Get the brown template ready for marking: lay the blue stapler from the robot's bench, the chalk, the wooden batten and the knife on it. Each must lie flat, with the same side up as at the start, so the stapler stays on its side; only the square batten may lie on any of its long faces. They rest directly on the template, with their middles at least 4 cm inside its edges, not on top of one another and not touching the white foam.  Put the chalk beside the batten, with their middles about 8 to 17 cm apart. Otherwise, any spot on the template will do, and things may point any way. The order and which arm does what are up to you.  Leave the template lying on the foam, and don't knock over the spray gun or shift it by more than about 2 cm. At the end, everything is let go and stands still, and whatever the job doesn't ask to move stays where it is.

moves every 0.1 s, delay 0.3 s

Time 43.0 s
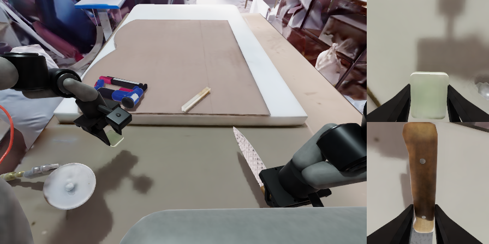C546 R550603287497600505402498478024e611504245 L453604329521597488448501415039e420513259

hold
hold
hold
R498499514500503500490 L505499508500498500490
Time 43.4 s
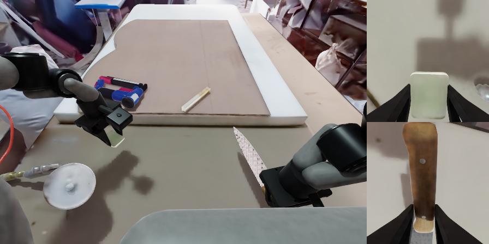C546 R551603287498600505402499478024e611504246 L454604329521597488447500415039e420513260

R497499528500506500490 L509499517500496500490
R497500538500508499490 L512499523500496500490
R497501536500508499490 L511499524500496500490
R496501534500507500490 L511500522500496501490
R497501536500508500490 L512500522500495501490
R497501537500508500490 L512500522500495500490
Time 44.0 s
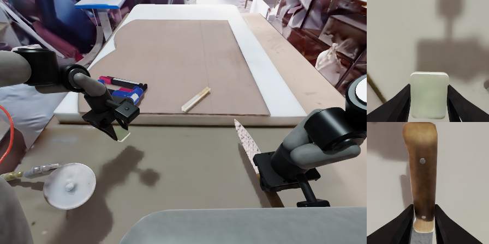C546 R550603296499600505401500485024e610505253 L457603335522597488451501413039e421515264

R496501536500508500490 L511500523500496500490
R495500535500508500490 L511500522500496500490
R496500537500508500490 L512500522500496500490
R495500537500508500490 L512500522500495500490
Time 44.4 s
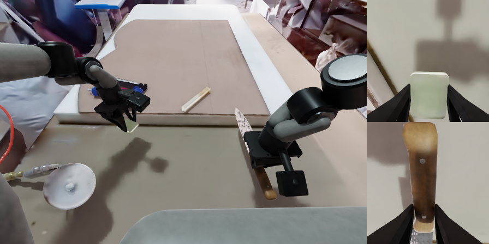C546 R548603310500600505400500495024e608506264 L462603343522597489456500410039e423517270

R496501537500508500490 L511500523500495500490
R495501536500508501490 L512499522500496500490
R496500536501508500490 L512499522500496500490
R496500536500508500490 L513500522500495500490
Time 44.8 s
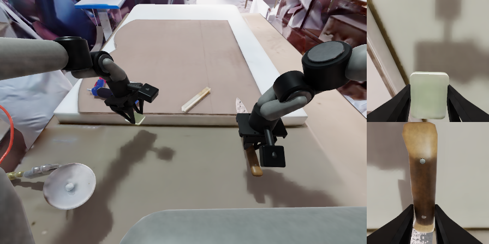C546 R547603324501600504400500505024e605509273 L466604352523597491461500408039e426520277

R494500536500508500490 L512500522500495500490
R495500536500508501490 L513500522500496500490
R495501535500508501490 L512500522500496500490
R495500536500508500490 L512500522500495500490
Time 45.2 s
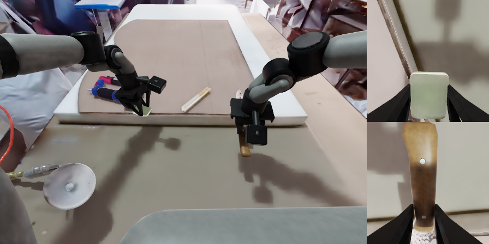C546 R545603338501600505401500515024e601512281 L470603360523597492467500406039e430523283

R494500535500508500490 L511500522500495501490
R493500535500507501490 L511500523501496501490e512512515
R494501536500508501490 L512500523501496500490e513513515
R495501535500508500490 L512502521500496500490
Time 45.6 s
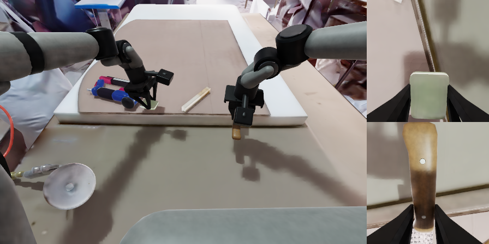C546 R544603352502600505403501525024e596516289 L475603368525597493473500404039e435526290

R494501533499507500490 L510503520499495501490
R493500534499507501490 L513501522500496501490
R493501534500507501490 L513501522500496500490
R495502520500504500490 L509501513
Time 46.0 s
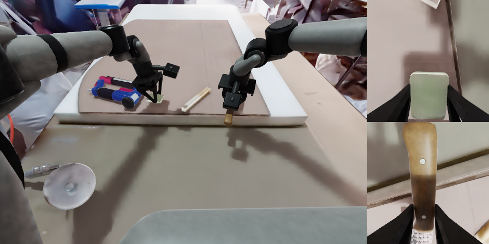C546 R542603366503600505407501536024e589522296 L479604377525597495479500402039e440530295

R495503516500503500490 L506504509500498500490
R497503519500504500490 L504505510500498501490
R498503522500505500490 L503505511
R497503512 L504503506500499500490
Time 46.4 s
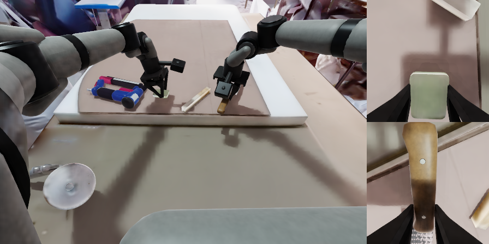C546 R540603377502600505410500543024e582526302 L484604384525597496482500402039e447533300

R496507506 L503505503
R498508505500501500490 L500506503
R500509505 L499507503
R500508505 L499505503
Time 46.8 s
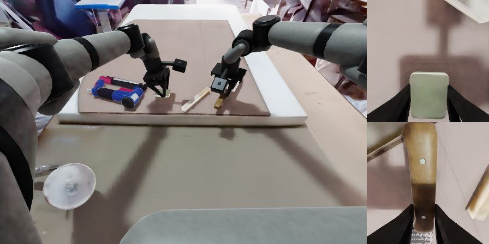C546 R539604383503600505412500547024e576530305 L485606387525597496485500401039e450535302

R499504504 L499502502
R498504503 L499503503
R498505502 L499506503
R499505502 L499506502
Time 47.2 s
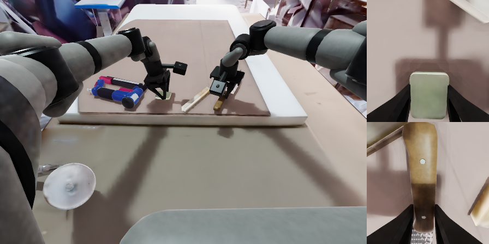C546 R540608384504600504412501547024e574532307 L485608387525597495485499401039e451536303

R500504502 L499504502
R499503502 L498502502
R499501502501501501515 L499501502501499501516
R499501501500501501515 L499500502501499501516
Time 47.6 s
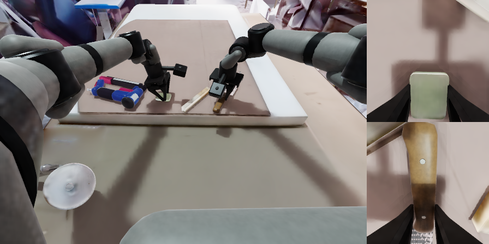C546 R540610384504600504412502547024e573533307 L485610387525597495485499401039e452537303

R499500502500501501514 L499499503501500500515
L499499502501500500505
Re503503500 L499500502
Re504502500
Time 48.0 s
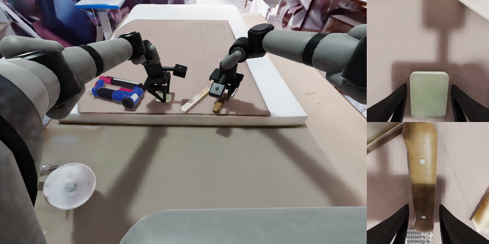C546 R539610384504600504412501547036e573533307 L485611387525597495485499401051e452537303

hold
R502500499
R502499500
R502498500
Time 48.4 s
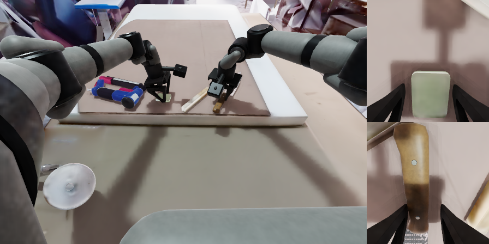C546 R538610385502600504412499547037e573534307 L485611387525597496485500401053e452537303

hold
hold
hold
hold
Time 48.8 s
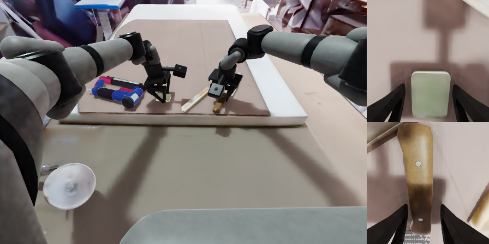C546 R539610384503600504412501547037e573534307 L485611387525597496485500401053e452538303

R499486500 L500488500
R500473500 L499478500
R503463496 L498466494
R505461491 L495458489
R510464483 L490457481
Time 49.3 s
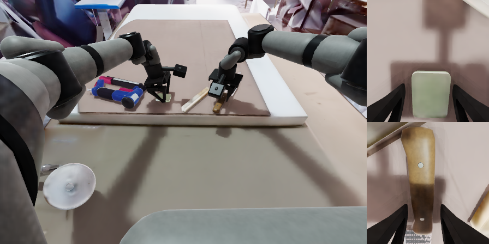C546 R539609384503600503412501547037e575533307 L485610387525597496485500401053e451537303

R514466478 L485459476
R515467478 L485462475
R515469480 L486464477
R509481489 L491478486
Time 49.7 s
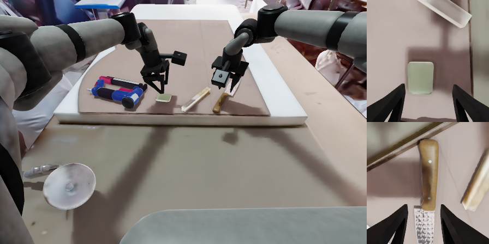C546 R540595378502600503412500547037e581525302 L484596382526597496484501401053e445529298

R504492497 L496490494
R501498500 L499498497
L500499497
L500500497
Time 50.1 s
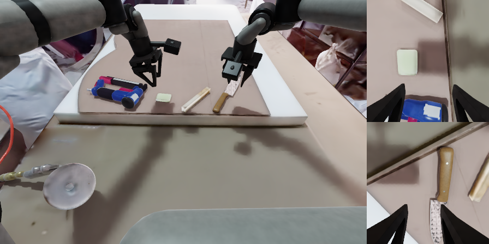C546 R544586372503600505412500547037e588517296 L480585376525597498485502401053e438521291

L500499497
L501499497
L500499498
hold
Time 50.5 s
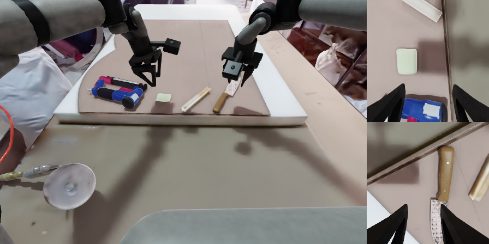C546 R544586372503600504412500548037e588517296 L480585375525597497485501401053e438521291

hold
hold
hold
hold
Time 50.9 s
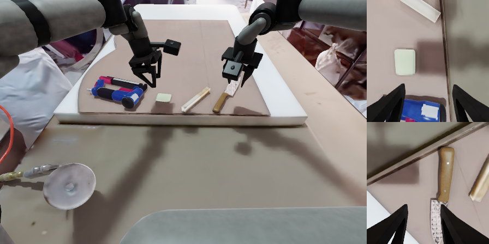C546 R544586372503600504412500548037e588517296 L480586375525597496485500401053e438521291

hold
hold
hold
hold
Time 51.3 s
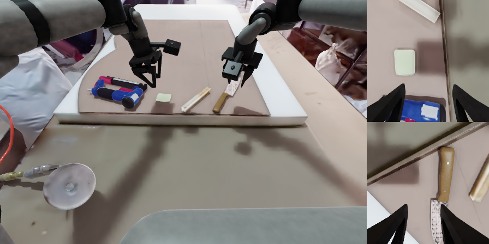C546 R544586372503600504412500548037e588517296 L480586375525597496485500401053e438521291

hold
hold
hold
hold
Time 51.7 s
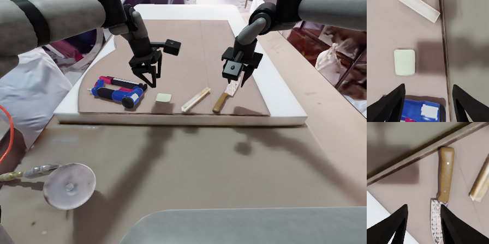C546 R544586372503600504412500548037e588517296 L480585375525597496485500401053e438521291

hold
hold
hold
hold
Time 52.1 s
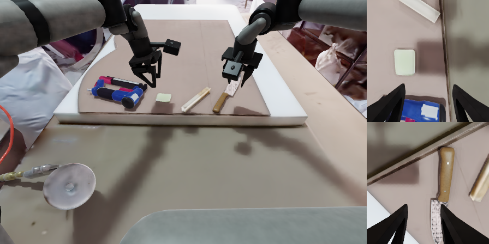C546 R544586372503600504412500548037e588517296 L480585375525597496485500401053e438521291

done
